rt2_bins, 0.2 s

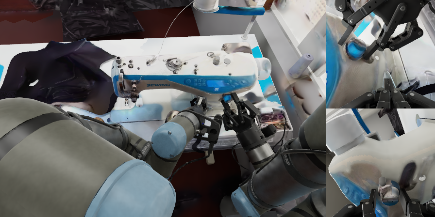R 429 -277 126, 93 33 15, 0 43 -90, 43. L 417 -201 83, 55 -54 -64, -67 18 -72, 0. Camera 81 3 764, 46 -8 -89, -9 -100 4

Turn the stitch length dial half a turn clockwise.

0 128 128 128 139 128 128 130 128 128 128 128 128 128 254
